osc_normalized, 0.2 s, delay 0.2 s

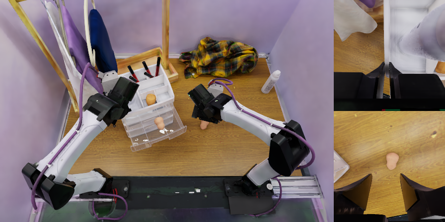R 293 -132 117, 54 -14 -83, -28 -96 -3, 59. L 265 229 242, 66 26 -70, 36 -93 0, 8. Camera -160 45 958, 50 -1 -87, -1 -100 0

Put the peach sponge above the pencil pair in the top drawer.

[0.003, -0.013, -0.041, -0.006, 0.022, -0.026, -0.41, 0.000, 0.000, 0.000, 0.000, 0.000, 0.000, 1.00]
